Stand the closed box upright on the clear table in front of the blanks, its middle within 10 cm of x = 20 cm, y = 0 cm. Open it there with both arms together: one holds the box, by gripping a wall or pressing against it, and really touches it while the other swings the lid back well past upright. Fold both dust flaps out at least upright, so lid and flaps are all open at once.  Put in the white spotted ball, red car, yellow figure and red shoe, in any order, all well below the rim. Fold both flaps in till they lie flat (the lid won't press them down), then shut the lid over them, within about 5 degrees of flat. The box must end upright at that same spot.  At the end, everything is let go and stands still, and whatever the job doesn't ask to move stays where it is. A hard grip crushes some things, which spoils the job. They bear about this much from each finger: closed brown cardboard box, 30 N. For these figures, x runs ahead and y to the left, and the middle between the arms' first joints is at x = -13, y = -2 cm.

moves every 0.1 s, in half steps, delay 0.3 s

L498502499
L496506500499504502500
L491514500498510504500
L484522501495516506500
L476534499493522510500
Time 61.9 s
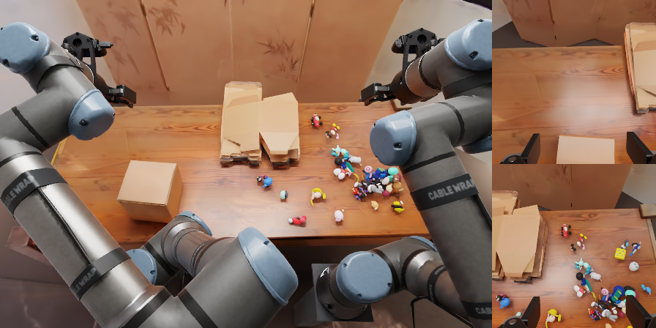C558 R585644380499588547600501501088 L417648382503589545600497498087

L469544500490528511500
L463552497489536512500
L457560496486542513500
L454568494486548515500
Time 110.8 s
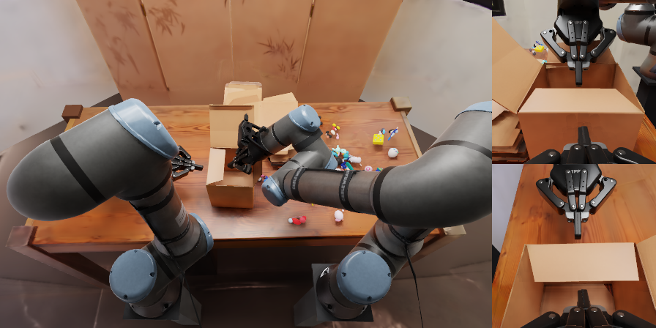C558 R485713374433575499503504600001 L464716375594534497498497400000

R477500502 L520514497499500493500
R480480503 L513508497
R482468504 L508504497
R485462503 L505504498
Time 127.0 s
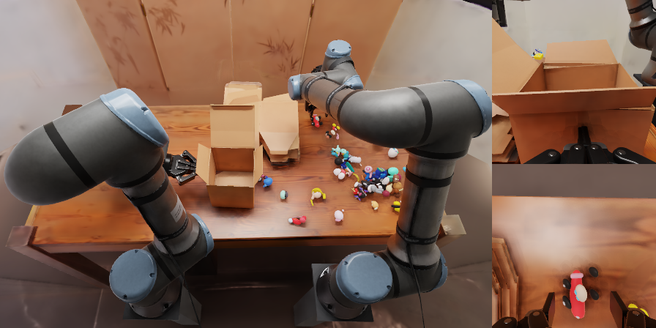C558 R573738450500600500600500505060 L469720374596527497498496400000

R500530500500500500460
R500520500500500500460
R500514500500500500460
R500508500
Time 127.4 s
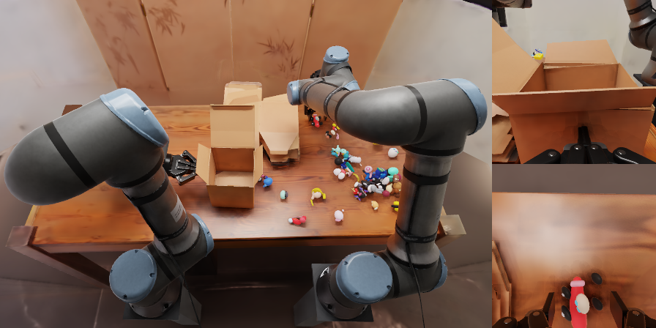C558 R573744450500600500600500505060 L469720374596527497498496400000

R500506500500500500460
R500506500498500499460
R500506500498500499460
R500506500498500499460
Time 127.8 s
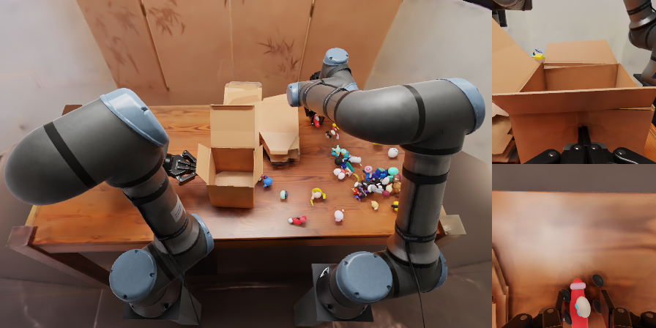C558 R573745450500600500600500505041 L469720374596527497498496400000

R500492500
R500480500
R500470500
R500464500
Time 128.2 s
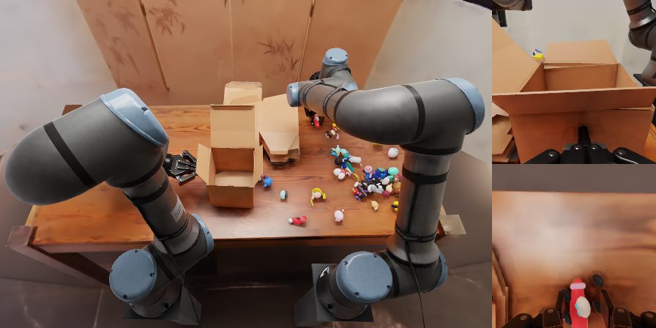C558 R573745450500600500600500505040 L469720374596527497498496400000

R499456502
R499452502
R499450502
R499452502
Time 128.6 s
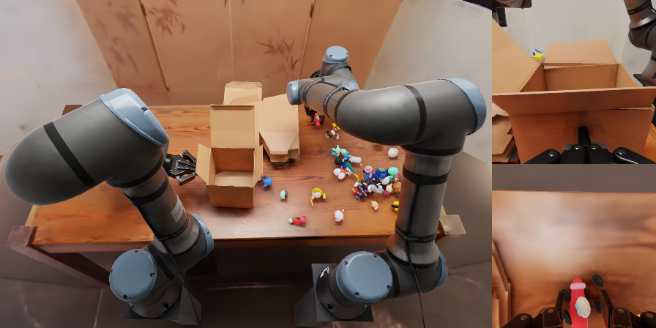C558 R573743450500600499600500505040 L469720374596527497498496400000

R499452502
R499452502
R499450502
R499454502
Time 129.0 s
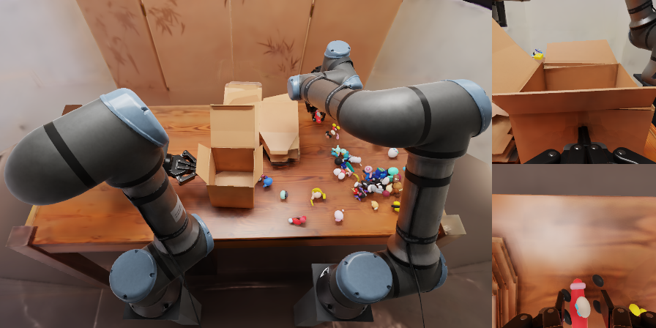C558 R573738450500600499600500505040 L469720374596527497498496400000

R500452504
R500450504
R500448504
R499452502
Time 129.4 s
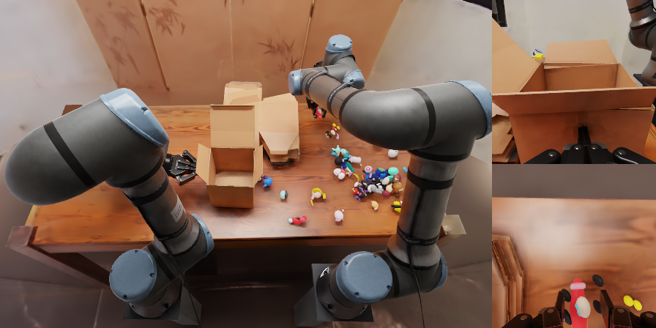C558 R573733449500600499600500505040 L469720374596527497498496400000

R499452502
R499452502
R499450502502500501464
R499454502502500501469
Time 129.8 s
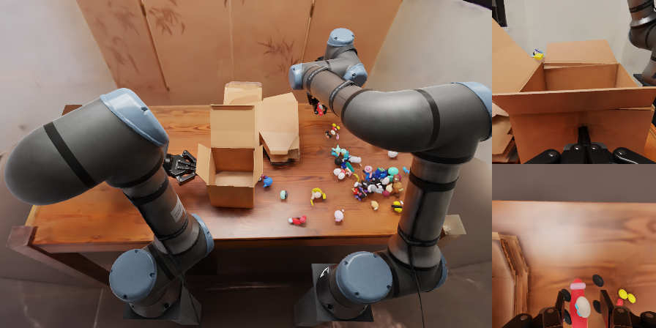C558 R573727450500600499600500505039 L469720374596527497498496400000

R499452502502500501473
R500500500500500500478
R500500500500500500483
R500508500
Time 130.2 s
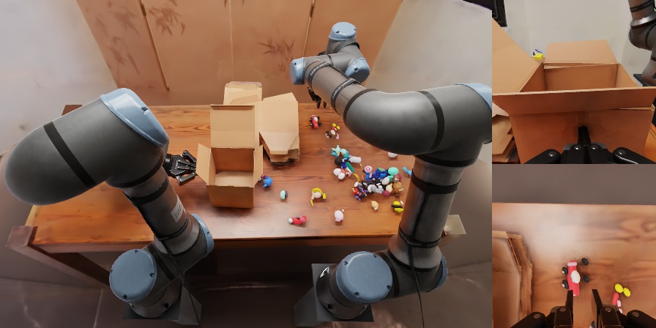C558 R573722450500600499600500505020 L469720374596527497498496400000

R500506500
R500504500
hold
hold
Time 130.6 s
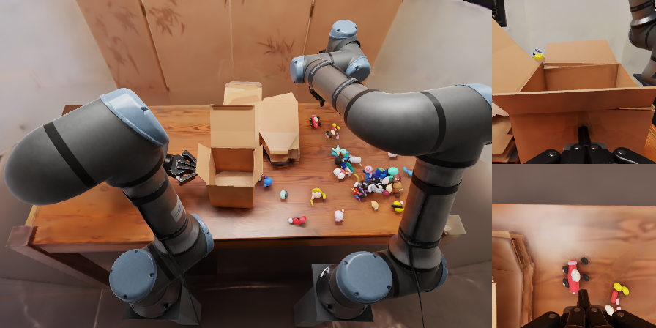C558 R573721450500600500600500505000 L469720374596527497498496400000

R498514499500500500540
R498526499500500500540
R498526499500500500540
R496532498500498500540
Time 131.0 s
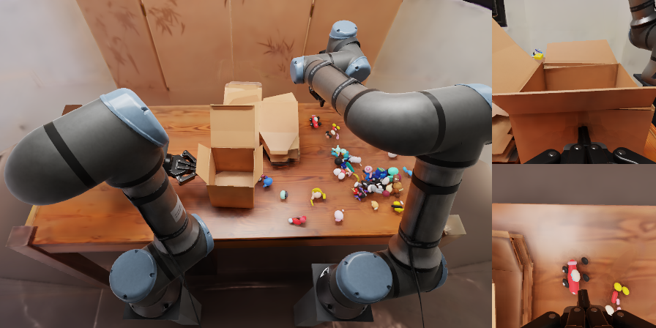C558 R573721450500600500600500505000 L469720374596527497498496400000

R497536496500498500540
R497530496500498500535
R497534496500498500524
R497538496500498500524
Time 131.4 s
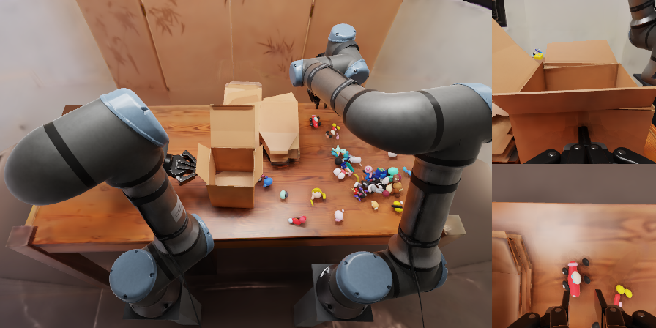C558 R572724449500600500600500505035 L469720374596527497498496400000

R496532498500500500512
R496536498
R496538498
R496532498
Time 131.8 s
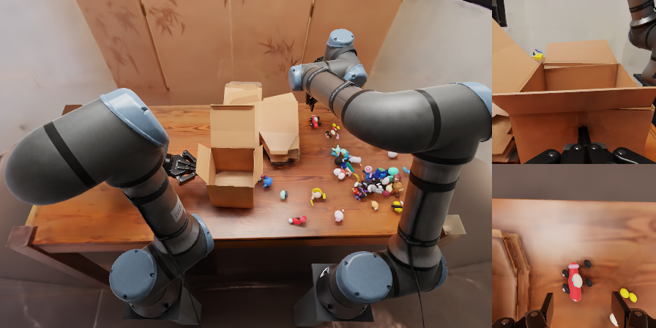C558 R572728449500600500600500505064 L469720374596527497498496400000

R497536496
R497538496500498500500
R497532496
R498536499
